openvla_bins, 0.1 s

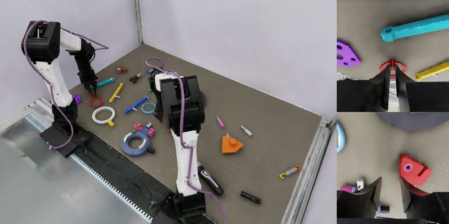R -8 34 973, 15 45 88, 95 17 -25, 39. L -377 -94 1120, 1 69 72, 91 -30 27, 10. Camera 776, -1 -68 -73

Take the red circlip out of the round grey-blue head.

134 133 123 128 134 133 112 128 128 128 128 128 128 0
